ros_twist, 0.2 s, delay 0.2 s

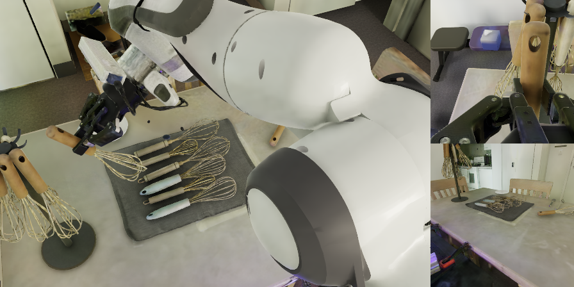R 498 275 393, -20 80 -56, 98 14 -14, 23. Camera -28 204 958, 59 -24 -77, -37 -93 0

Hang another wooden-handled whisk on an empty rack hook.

twist: {linear: {x: 0.002, y: 0.029, z: 0.002}, angular: {x: 0.00, y: 0.00, z: 0.00}}
gripper: {position: 0.000}
